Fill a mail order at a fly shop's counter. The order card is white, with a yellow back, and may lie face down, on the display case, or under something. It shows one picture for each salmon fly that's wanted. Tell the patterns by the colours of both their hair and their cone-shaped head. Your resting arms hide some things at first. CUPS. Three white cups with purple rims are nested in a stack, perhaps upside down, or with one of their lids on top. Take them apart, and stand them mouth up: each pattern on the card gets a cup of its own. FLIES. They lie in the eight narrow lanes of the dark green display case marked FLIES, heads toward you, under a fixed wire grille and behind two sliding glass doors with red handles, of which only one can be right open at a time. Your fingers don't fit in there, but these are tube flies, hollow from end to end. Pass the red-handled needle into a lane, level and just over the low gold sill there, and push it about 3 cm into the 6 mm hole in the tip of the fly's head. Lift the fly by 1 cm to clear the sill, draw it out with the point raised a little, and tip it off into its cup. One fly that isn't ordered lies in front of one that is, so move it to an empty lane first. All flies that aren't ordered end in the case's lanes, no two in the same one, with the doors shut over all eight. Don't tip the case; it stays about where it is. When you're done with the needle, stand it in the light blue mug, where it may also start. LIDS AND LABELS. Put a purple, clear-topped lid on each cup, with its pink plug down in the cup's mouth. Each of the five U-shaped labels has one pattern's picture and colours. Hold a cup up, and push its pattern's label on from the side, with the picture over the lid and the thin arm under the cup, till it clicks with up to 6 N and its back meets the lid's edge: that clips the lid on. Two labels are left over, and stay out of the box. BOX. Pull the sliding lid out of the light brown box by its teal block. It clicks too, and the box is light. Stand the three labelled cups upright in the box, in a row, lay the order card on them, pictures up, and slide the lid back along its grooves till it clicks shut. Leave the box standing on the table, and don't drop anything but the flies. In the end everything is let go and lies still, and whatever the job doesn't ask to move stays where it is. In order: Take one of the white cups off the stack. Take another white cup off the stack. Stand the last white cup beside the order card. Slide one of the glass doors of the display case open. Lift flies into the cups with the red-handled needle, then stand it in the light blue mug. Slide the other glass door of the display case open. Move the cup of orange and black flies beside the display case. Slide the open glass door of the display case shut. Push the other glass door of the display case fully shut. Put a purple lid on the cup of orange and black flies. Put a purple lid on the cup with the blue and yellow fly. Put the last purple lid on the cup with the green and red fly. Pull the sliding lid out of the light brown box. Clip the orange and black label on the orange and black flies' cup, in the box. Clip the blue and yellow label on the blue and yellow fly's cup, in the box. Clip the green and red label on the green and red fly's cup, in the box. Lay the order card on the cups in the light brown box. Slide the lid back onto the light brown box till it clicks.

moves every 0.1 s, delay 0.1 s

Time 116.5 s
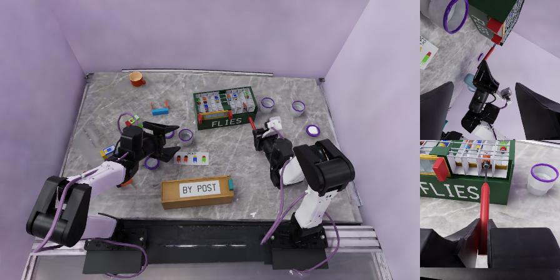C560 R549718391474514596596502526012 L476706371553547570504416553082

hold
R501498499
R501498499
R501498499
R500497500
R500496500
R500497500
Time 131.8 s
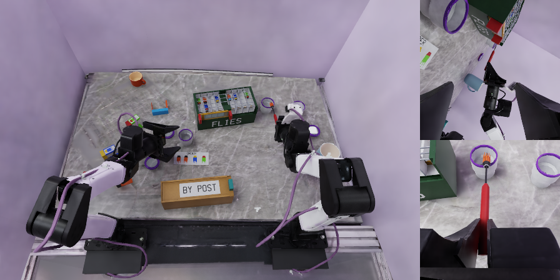C560 R572716396499537593600501501012 L476706371553547570504416553082

R496497496492498500490
R496497495492498500490
R496497495492498500490
R496497495492498500490
R496496495492498500490
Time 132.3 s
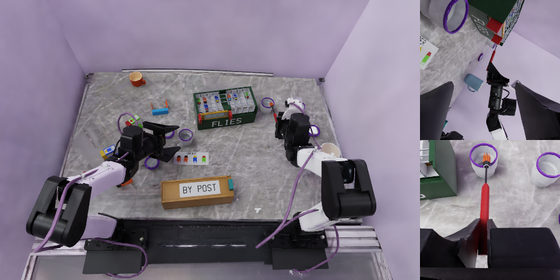C560 R572714398499544590600500501012 L476706371553547570504416553082

R496496495492498500490
R496495495492498500490
R496495495492498500490
R496495495492498500490
R496495494491498500490
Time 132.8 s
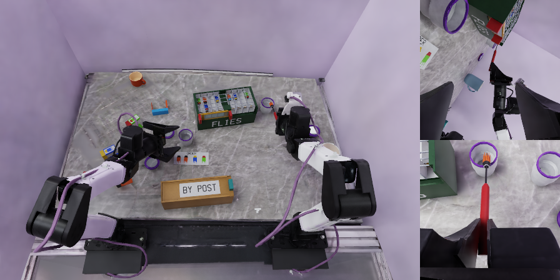C560 R572713399499549587600500501012 L476706371553547570504416553082

R495496494491498500490
R495497494491498500490
R495497494489498500490
R496498495488498500490
R496498497485498500490
